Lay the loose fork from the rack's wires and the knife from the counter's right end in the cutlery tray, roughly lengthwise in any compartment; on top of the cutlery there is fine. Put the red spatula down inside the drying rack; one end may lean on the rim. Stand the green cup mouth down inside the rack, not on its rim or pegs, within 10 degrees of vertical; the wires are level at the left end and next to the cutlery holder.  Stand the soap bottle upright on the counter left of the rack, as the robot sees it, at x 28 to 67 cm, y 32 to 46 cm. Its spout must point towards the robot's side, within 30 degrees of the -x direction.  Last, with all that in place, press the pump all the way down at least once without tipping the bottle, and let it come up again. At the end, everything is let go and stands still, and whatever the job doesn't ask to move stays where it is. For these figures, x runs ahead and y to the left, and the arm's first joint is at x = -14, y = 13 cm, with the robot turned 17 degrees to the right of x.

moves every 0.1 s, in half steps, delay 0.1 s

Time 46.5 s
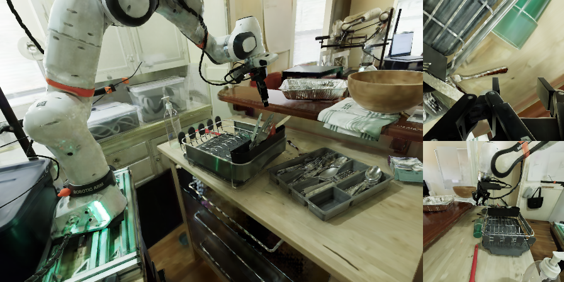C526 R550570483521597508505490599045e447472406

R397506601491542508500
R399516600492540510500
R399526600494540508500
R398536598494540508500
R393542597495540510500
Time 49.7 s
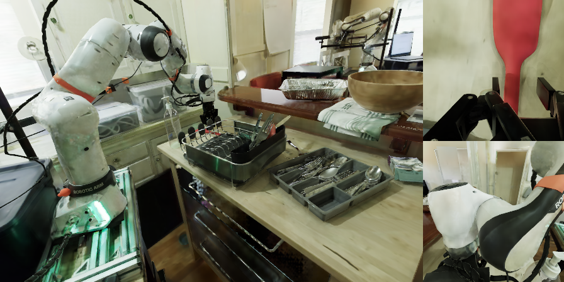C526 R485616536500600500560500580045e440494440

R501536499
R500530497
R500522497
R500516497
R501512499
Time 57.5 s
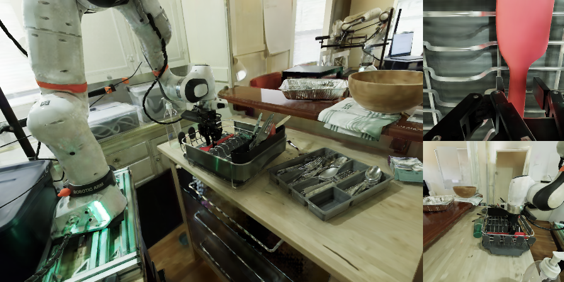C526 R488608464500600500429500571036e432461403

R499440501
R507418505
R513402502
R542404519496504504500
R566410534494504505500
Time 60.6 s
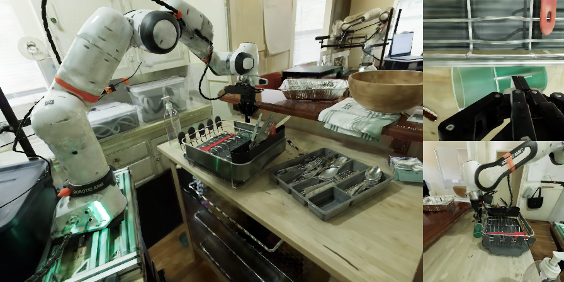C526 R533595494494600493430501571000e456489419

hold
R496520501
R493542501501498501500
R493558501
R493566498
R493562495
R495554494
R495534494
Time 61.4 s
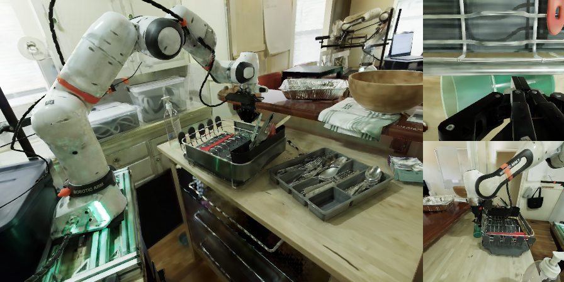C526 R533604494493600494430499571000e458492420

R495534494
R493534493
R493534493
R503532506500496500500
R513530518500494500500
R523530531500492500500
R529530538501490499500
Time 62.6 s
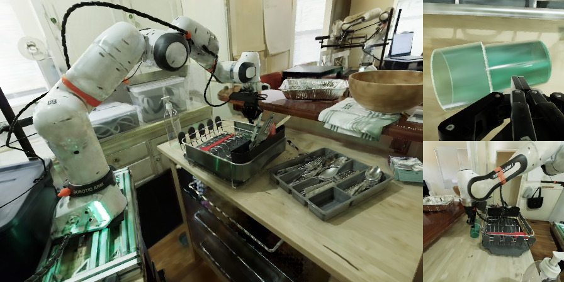C526 R540604505499600498425500567000e460502426

R529532535501490501500
R527532532501492501500
R526532528501492501500
R518524514
R513514505
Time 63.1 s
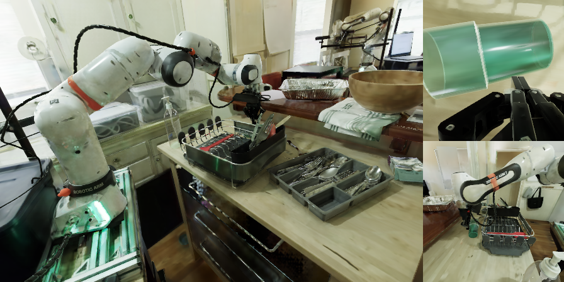C526 R545608513500600501422500563000e461513430

R507484496
R503458492
R501440489497500503500
R496430487497504503500
R488444481502522496500
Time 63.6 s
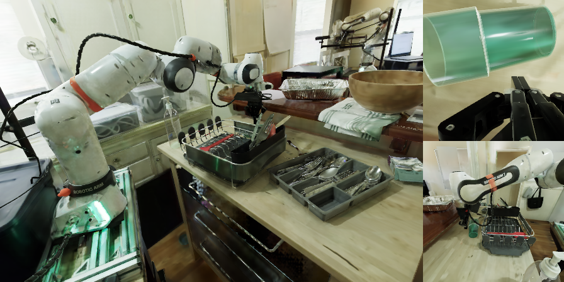C526 R547605515502600502422500562000e461516431

R483462478506542489500
R474482472511564482540
R468494462511578476540
R461498451508586471540
R457498447506590468540
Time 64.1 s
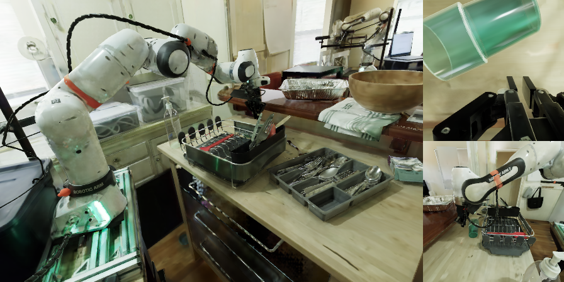C526 R550601518516598508445503583016e457506431

R456494448502592466540
R457494450500592465540
R461494454497592464540
R467496457496592463537
R472500458490588466528
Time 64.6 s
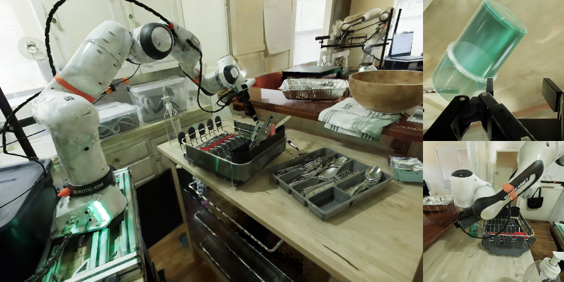C526 R546601515541591493499509600061e445497438

R478506455485586468519
R489510464484570474510
R498514474487554480500
R507516480489538485500
R509514481492526491500
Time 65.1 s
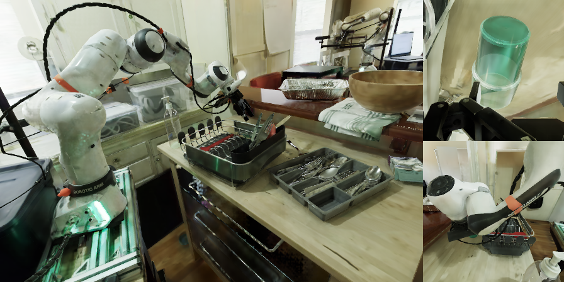C526 R541600511548582468542511590085e436502447

R508512482494518497500
R504510480494514500500
R499508482496510501500
R497508481497510503500
R495510480498510504500
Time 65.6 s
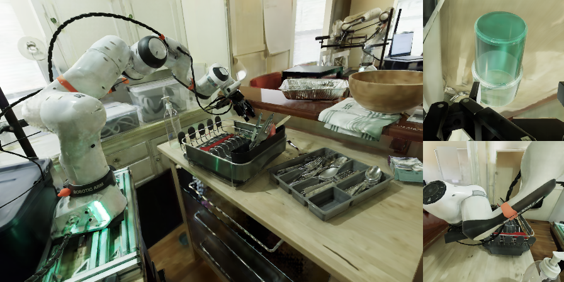C526 R543600511549579463548511587085e437508449

R495510483498508504500
R496508490
R496506496
R497504500
R497502503
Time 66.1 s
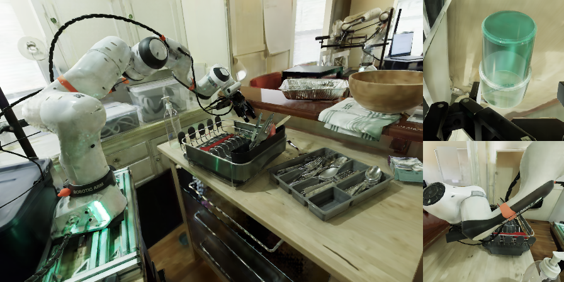C526 R543601508547579460552512585085e437508449

R497502503
R497502503
hold
hold
hold
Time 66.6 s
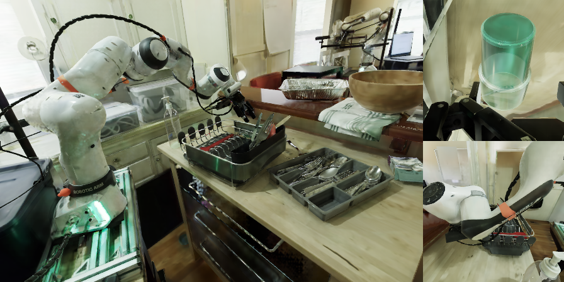C526 R542602509546579460552512585085e438509449

hold
R496504487490500507500
R496508474481502512500
R500520473480502513500
R508532479484500512500
R518552484490498507500
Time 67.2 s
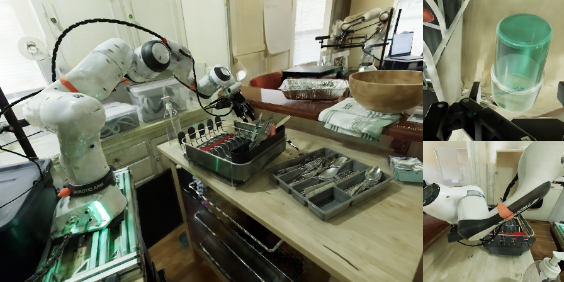C526 R541603505541578453553521582085e439512449

R522564485496496504500
R523558493497494500500
R524548500499492499500
R519528509501492499500
R516514512503492497500
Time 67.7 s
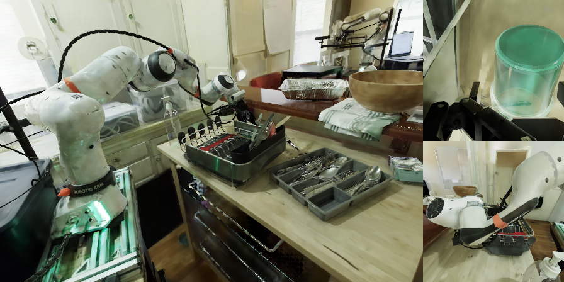C526 R543612501539577449554526580085e442520449

R515504513503492497500
R514500512503492497500
R514506509501492499500
R514514506501492499500
R514516504501494499500
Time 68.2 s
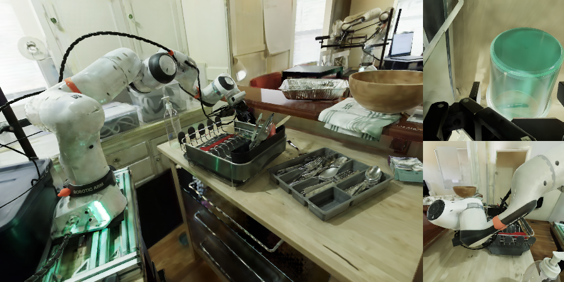C526 R544613501540577450553525581085e442521449

R514518501
R513516502
R513514502
R511510503501496499460
R510506505501496499460
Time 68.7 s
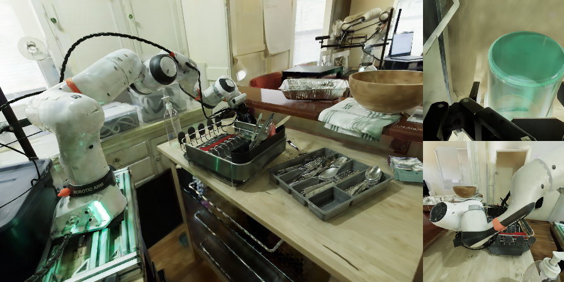C526 R544616501540577451553525581084e443522449

R508504506501496499460
R508504506501496499460
R508504506501496499460
R508504506501496499460
R507504505
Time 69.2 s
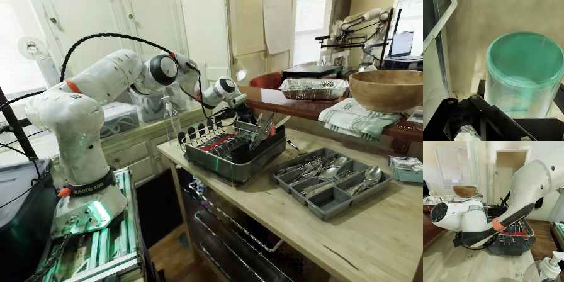C526 R545616501540577451552525582073e443523449

R506504503
R504504502
R503504500
R503504500
R501504499
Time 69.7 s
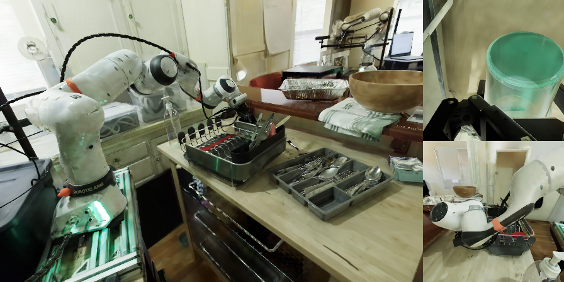C526 R546616502541578452551524582073e443522449

R501504499
R501504499
R499504499
R499504499
R499504499
R499504499
R493476507
R485448513
R476408524
R467372530
R461344522498498504490
R457332509497496508490
R455328484499486517490
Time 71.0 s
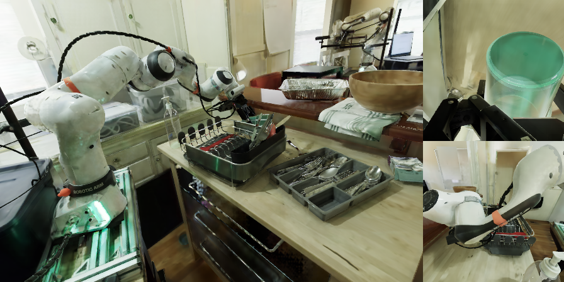C526 R545603509544578455549521585073e441517449

R455332460503478524490
R449350435505466536490
R440366425508458544490
R426384410509446554490
R417394400508438560490
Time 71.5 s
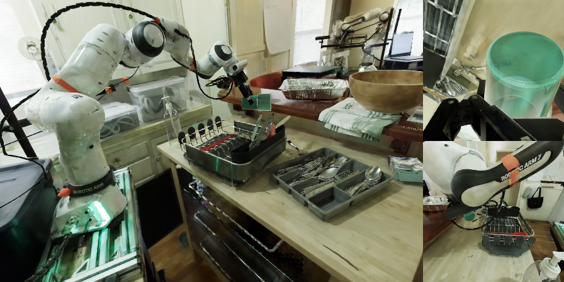C526 R545576505540585465528525593073e438495441

R410406392507432564490
R406414388505428565490
R406426388498426564490
R405436386490426563490
R405446386484426563490
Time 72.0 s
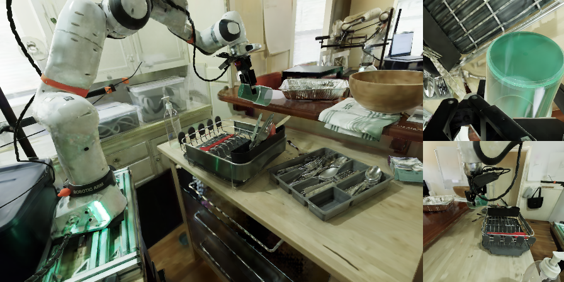C526 R538561488517596480477524594073e438475424

R409452391480426561490
R416460393473426560490
R420462394468426556490
R430466396464428552490
R440466395459426548490
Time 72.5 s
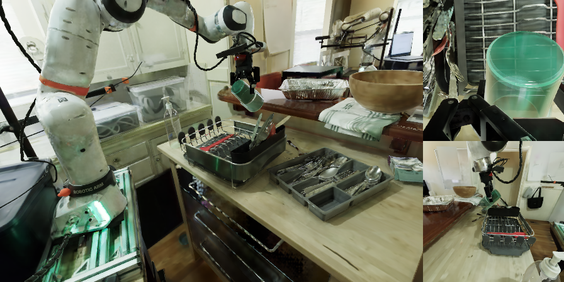C526 R527556467493594467429518568073e439471417

R446474393454428542490
R450482391449428536490
R449496390443428530490
R447504388441426527490
R447510394441430521490
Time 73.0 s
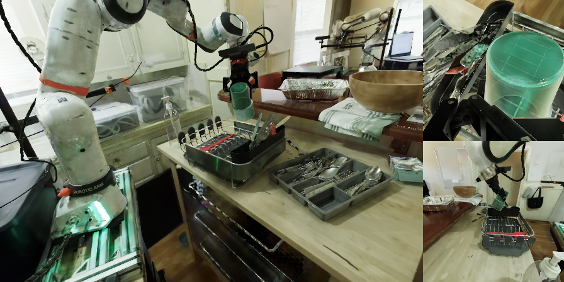C526 R522557449494578438403510522073e438471418

R447510400444434516490
R453522410453444508490
R460536420463450504490
R468554435473462497490
R474568448483470494490
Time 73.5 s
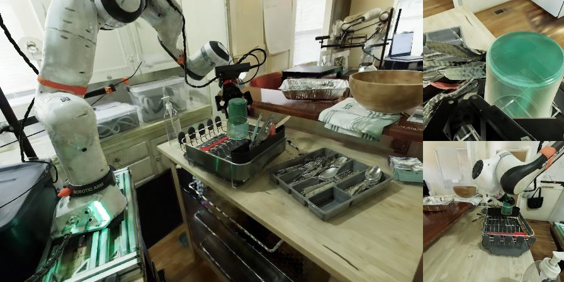C526 R517568435513555418401500484073e435470419

R480556466491482490490
R485544481496490487490
R489518491498494486490
R493496495499496487490
R494482497499498487490
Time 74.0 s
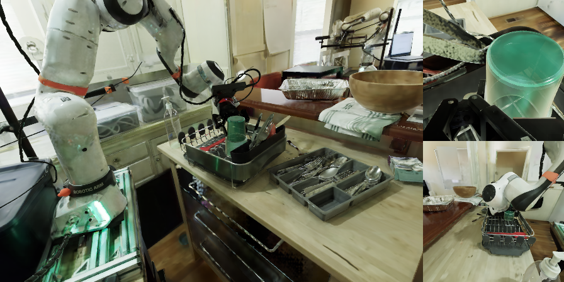C526 R515582430521551417403498475073e436471421

R496474498501498489490
R496474498501498489490
R496474498501498489490
R493476498501498489490
R489480497502500493490
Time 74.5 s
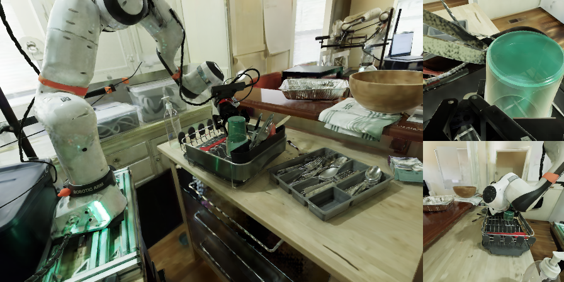C526 R516581430523550417403501474073e435471420

R489486497
R493492495
R497498497
hold
R503504500
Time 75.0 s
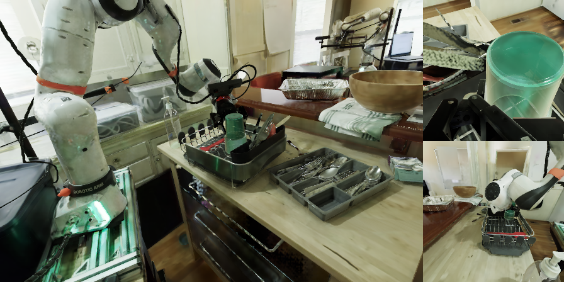C526 R514579429524551417403504474073e433468419

R503504500
R504504502
R504504502
R504504502
R504504502
R504504502
R504504502
R504504502
R504502502
R504502502
R504500502
R504500502
R503500503
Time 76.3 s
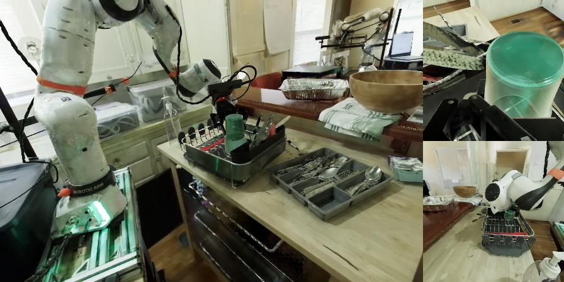C526 R514579429524550417403504474073e434469419

hold
hold
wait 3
R497520500497500500490
R497542500
R497554500
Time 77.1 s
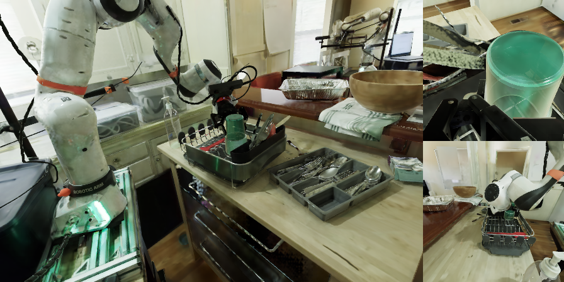C526 R515580429524550417403503474073e434470420

R499558501
R501548501
R504538502
R504522502500500497514
R504510502500500497513
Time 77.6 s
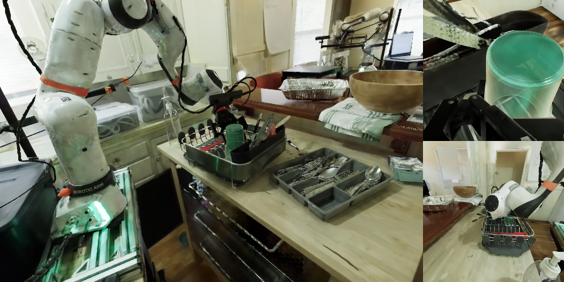C526 R514590429524550416403502474073e437473423

R503502500500500497513
R501502499500500497507
hold
hold
hold
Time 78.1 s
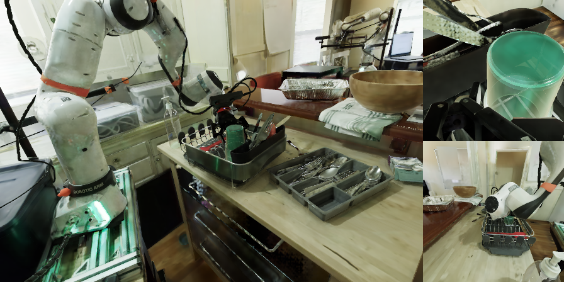C526 R514590429524549416403503474085e438474423

hold
hold
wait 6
R492474518
R487450536
R476420560501502501500
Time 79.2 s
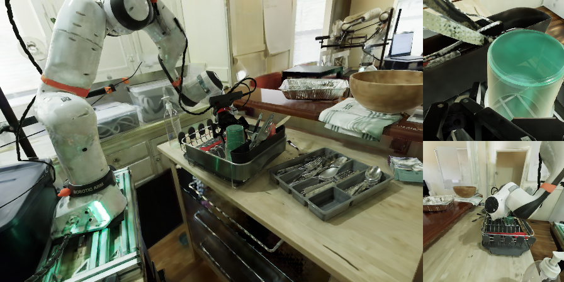C526 R515590430525550417404504474085e437474423

R464394576503506503500
R433388593512516508500
R409392602521526511500
R390402608532536514500
R380410609538544515500
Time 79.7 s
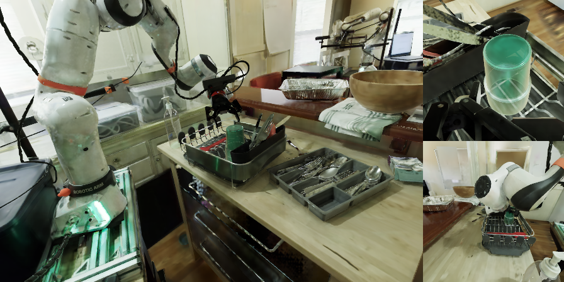C526 R507576446519557420402507482085e432470422

R376418610545550511460
R374422611548556508460
R370426613551560502460
R367426613554562500460
R367428613556564493460
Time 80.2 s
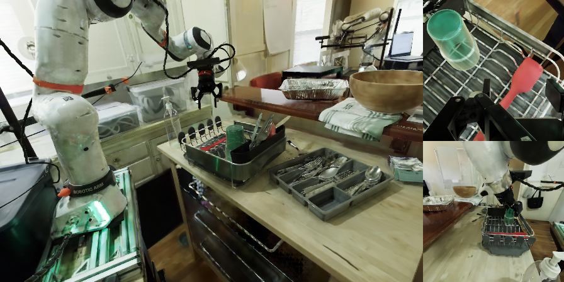C526 R486563468494580440402505517058e426464417

R369432614557564486460
R366438608555562480460
R361442602551560478470
R358450599545556475479
R360454595539552475489
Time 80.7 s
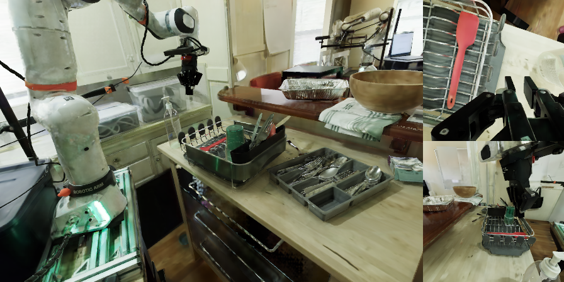C526 R465551493488597477417503556010e416457407

R371466582532542479500
R385478572526536484500
R413494552517526490500
R436506537513518494500
R461510519507510496496
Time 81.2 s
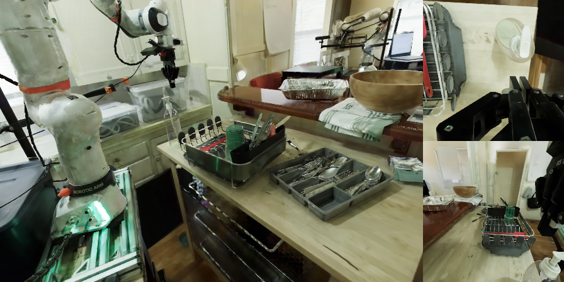C526 R445546510499600497433501575004e406453401

R474508507504506499514
R483504499
R487500498
R486500496500500500492
R486498496500498500486
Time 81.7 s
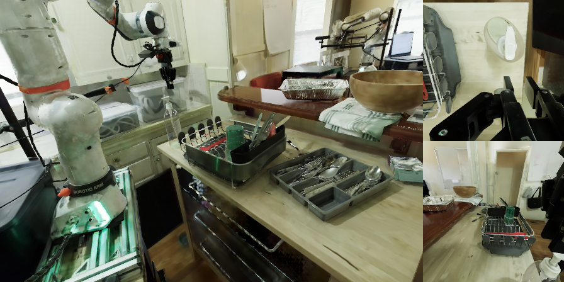C526 R442547512500600500437500577017e405453401

R486498496500498500489
R486498496
R487498495
R490498495
R493498495
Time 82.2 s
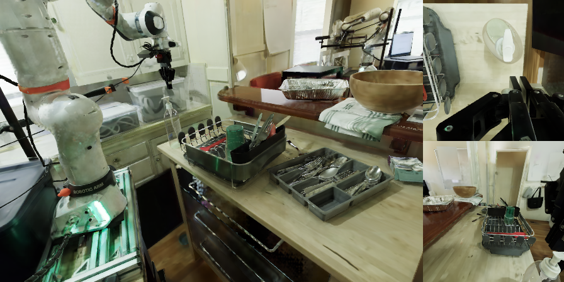C526 R441547512500600499436500577004e405453401

R497498497
hold
hold
hold
hold
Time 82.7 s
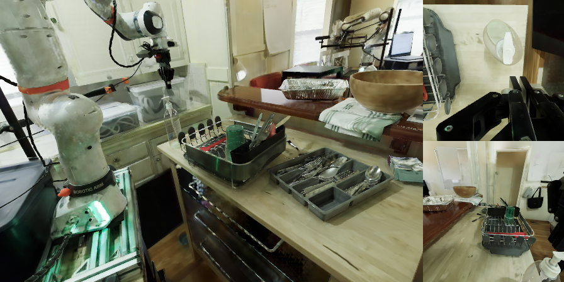C526 R440547511500600499436500577004e404453399

R492498488
R483496475
R480498469
R479498471
R481500476
R485502484
R488502492
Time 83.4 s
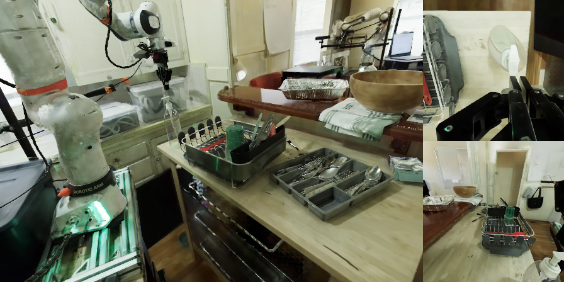C526 R438547507500600499436501577004e402452396

R490500498
R493500501
R493498501
R494498503
R494498503
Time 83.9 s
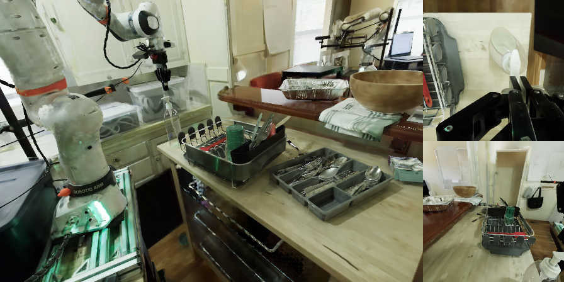C526 R437547506500600499436501577004e401452395

R496498501
hold
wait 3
R500512500
R500522500
R501532501
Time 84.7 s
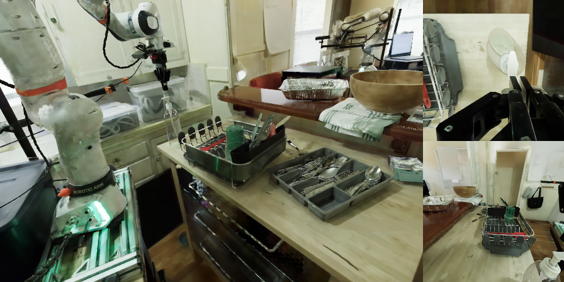C526 R437547506500600500436500577004e401452395

R501538501
R503538503
R503538506
R504528507
R504520507
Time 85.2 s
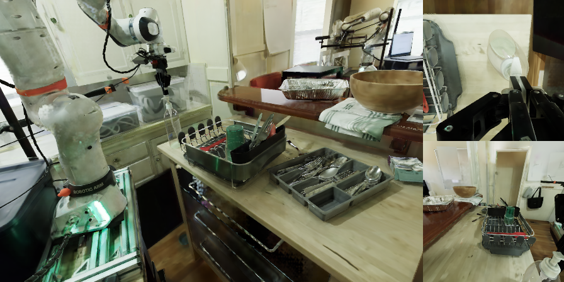C526 R436553505500600500436500577004e401452395

R504524507
R504530507
R504540504
R503548503
R501560499
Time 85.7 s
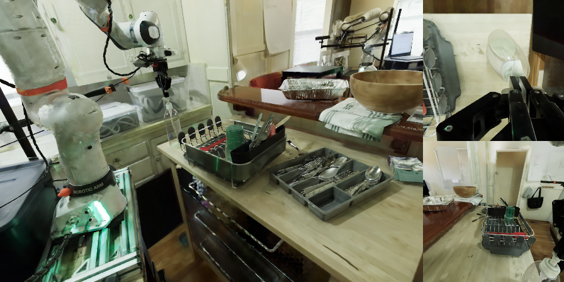C526 R437555505500600501436499577004e402452396

R500572492
R499580490
R498582489
R499570490
R498568489493500501496
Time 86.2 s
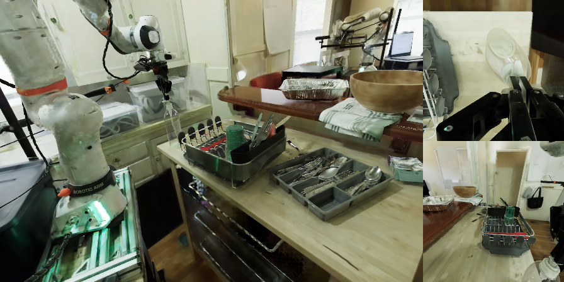C526 R436559505501600503436498577004e402452396

R498568489493500501514
R498568489491500502500
R499568487491500502500
R499570482489500502492
R501570480489500502486
